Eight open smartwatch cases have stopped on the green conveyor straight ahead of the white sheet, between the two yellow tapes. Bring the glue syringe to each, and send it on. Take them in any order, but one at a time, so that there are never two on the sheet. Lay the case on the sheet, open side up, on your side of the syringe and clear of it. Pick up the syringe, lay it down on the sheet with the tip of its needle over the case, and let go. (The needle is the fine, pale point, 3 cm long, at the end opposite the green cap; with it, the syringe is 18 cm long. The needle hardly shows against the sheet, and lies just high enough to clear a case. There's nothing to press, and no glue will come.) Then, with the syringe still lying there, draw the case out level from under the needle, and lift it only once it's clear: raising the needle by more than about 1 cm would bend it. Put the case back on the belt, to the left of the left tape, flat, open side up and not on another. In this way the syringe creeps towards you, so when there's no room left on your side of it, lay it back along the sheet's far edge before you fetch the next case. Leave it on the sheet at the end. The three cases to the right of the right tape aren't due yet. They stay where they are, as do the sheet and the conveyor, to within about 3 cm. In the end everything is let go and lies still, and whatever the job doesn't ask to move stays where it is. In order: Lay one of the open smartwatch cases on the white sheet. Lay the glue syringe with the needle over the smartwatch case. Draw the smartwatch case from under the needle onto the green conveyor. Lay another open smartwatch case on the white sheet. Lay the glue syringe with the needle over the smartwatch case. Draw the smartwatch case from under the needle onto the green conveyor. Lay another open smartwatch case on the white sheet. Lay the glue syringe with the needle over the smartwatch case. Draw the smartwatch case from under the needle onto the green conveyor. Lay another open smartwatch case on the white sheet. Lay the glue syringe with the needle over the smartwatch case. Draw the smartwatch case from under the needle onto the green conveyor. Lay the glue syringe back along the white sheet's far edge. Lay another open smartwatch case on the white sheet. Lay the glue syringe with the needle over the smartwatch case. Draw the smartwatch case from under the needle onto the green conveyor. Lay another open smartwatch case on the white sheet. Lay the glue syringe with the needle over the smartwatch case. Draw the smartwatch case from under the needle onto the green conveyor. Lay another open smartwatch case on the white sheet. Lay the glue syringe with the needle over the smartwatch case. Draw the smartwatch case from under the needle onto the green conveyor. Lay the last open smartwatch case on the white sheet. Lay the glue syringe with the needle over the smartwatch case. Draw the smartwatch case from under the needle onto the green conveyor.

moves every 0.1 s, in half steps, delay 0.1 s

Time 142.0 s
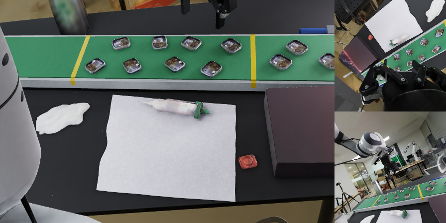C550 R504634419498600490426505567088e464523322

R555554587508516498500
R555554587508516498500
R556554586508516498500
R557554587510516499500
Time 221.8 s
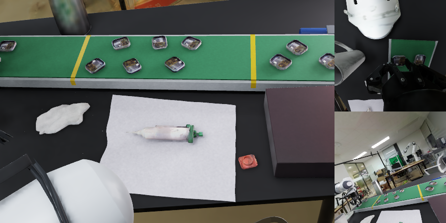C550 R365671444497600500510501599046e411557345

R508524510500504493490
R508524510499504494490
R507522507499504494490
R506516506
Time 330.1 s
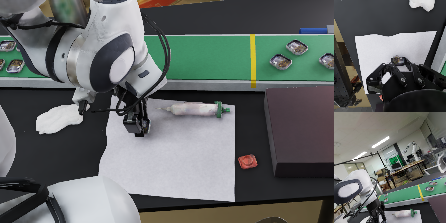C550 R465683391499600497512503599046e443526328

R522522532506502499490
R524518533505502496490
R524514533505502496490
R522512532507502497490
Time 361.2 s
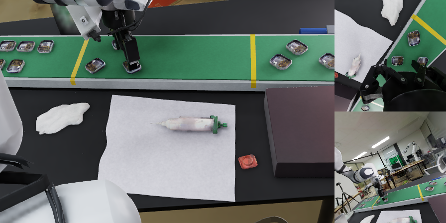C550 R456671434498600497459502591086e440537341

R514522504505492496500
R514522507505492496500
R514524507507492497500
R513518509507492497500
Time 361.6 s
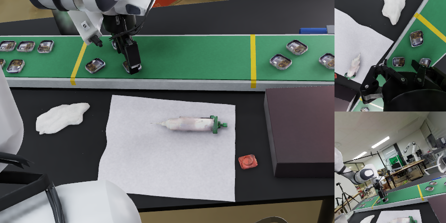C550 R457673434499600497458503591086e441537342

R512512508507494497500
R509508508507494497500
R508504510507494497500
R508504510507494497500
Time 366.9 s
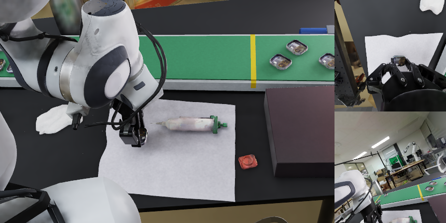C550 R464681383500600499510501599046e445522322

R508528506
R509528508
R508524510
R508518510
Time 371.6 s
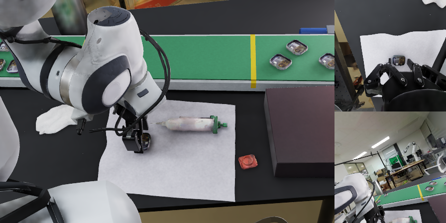C550 R465685384500600500513500599061e444525326

R521428502
R543440505
R563456506
R578476509496500502505
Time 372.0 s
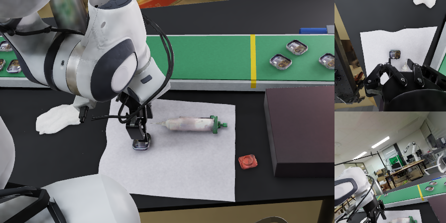C550 R469678386501600502514498599061e446522321

R589492514494498501505
R596498521494496501506
R599502525493494500500
R578508521493494500500
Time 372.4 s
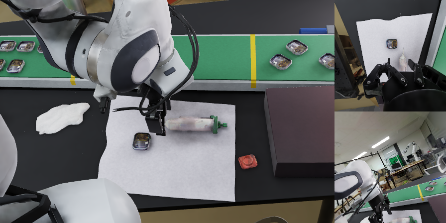C550 R481674388500600503516497599067e449521320

R566522520493494500500
R555534518492494502500
R548540518492494502500
R538538516493494503500
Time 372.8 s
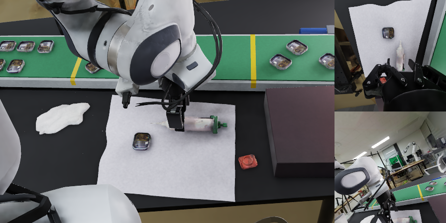C550 R490675389501600502517498599068e452523323

R524540514493494503500
R514540512495494504500
R507538512495494504500
R507538512496494502500
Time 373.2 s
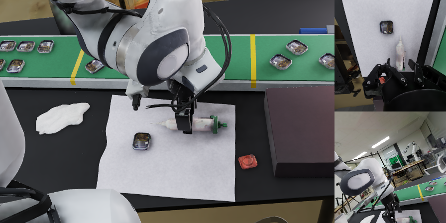C550 R493679390501600501517499599068e452525328

R509536511496494502500
R509536511497494501500
R511534512497494501500
R511530512500494500500
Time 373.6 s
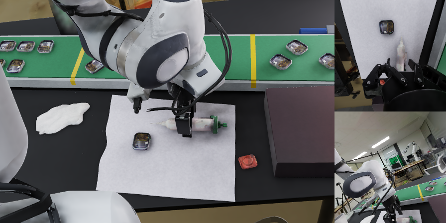C550 R493682390500600500517500599068e452527330

R511524512500494500500
R511520512500494500500
R511516512500494500500
R511514512
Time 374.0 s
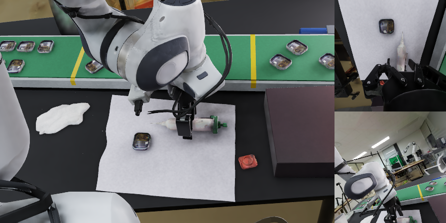C550 R493683390500600500516500599068e453528332

R511514512
R511514509
R508512506
R503508502
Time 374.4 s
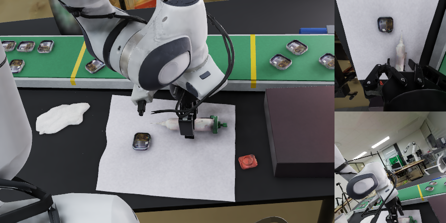C550 R494684391500600500514500599068e453529333

R499502502
hold
R497496501
R498496499
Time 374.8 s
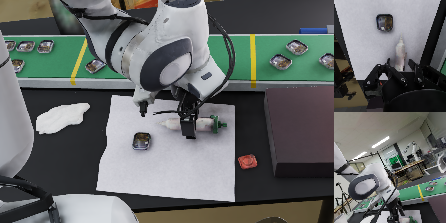C550 R494686392500600500514500599068e454530335

R498496499
R498496499
R498496499
R498496499
R498496499
R498496499
R498496499
R498496499
R499496497
R498496496
R498498496
R499500494
R499500494
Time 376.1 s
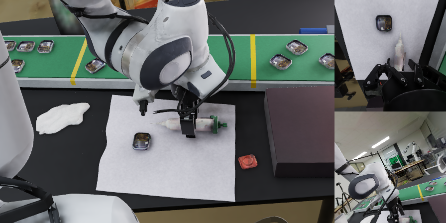C550 R494685392500600500514500599068e454530334

R499500494
R501500496
R499500497
hold
hold
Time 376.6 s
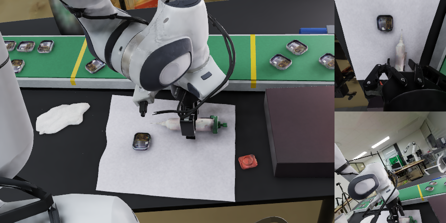C550 R494685391500600500514500599068e454530334

R500500500500500500460
R500500500500500500460
R500500500500500500460
R500500500500500500460
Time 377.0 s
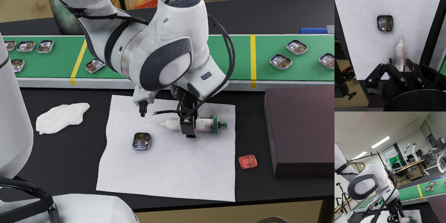C550 R494685391500600500514500599052e454530334

R500500500500500500460
R500500500500500500461
R500500500500500500470
R500500500500500500473
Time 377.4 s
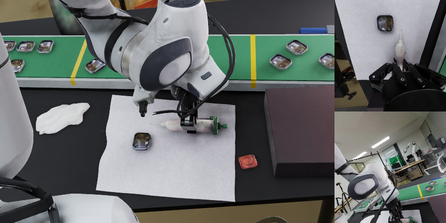C550 R494685391500600500514500599027e454530334

R500500500500500500473
R500500500500500500473
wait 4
R498480499
R499460497
R493452478
R483450457497498501490
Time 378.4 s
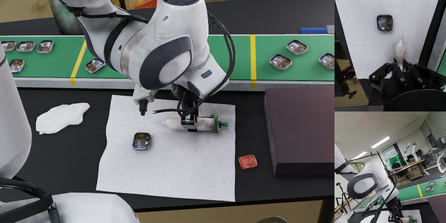C550 R495683392501600501514499599027e453529332

R481462456
R477482451495498504490
R481498453
R486510457496496502490
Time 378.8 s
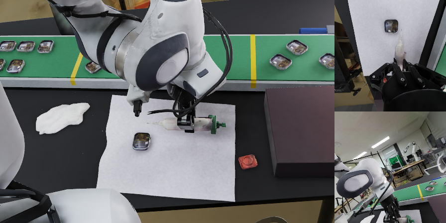C550 R493679386501600500514499599027e452525326

R491510467
R497514483
R499514494
R501518503
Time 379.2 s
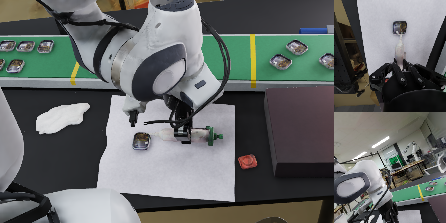C550 R491680381500600498514502599027e452524325

R505520503
R508524506
R511528505
R511526505
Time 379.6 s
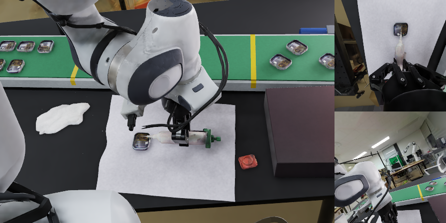C550 R490682380499600499514501599027e453524326

R513522506
R512518508
R512514511
R511512512
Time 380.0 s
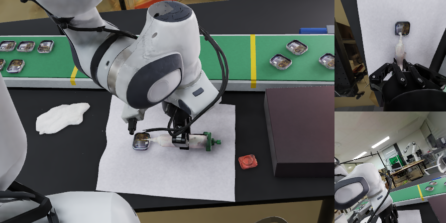C550 R490684379500600499513501599027e453525327

R511510512
R509510511
R508508510
R506506506
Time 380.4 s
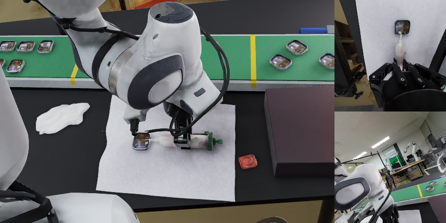C550 R491684380500600499512501599027e453526328

R502502504
hold
hold
hold
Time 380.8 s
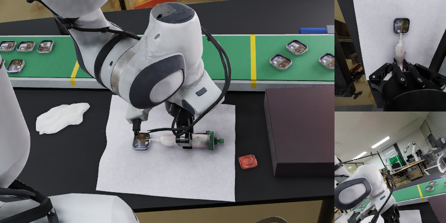C550 R491685381500600499512501599027e454527329

hold
R498498499500500500533
R498498499500500500533
R498498499500500500533
R498498499500500500526
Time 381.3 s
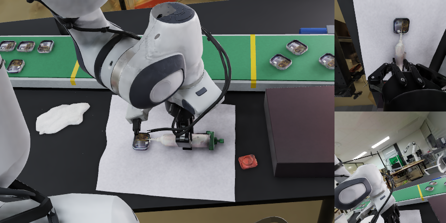C550 R491685381500600499512501599038e454527329

R498498499500500500517
R498498499500500500509
hold
hold
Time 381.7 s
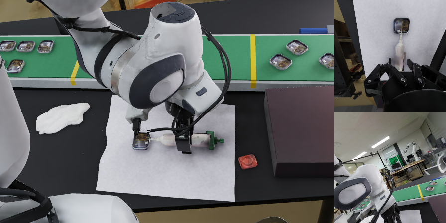C550 R491685381500600499512501599060e454527329

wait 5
R476496501500502500512
R452492504500502500512
R425492505500502500526
R410492505500502500517
